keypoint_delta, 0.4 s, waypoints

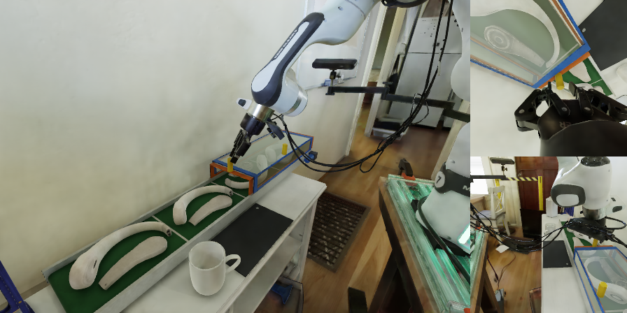R -6 349 754, -48 87 -6, 7 -3 -100, 50. Camera 514, 0 42 91, 100 0 0

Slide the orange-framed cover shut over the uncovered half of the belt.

R491521500496496506501500497
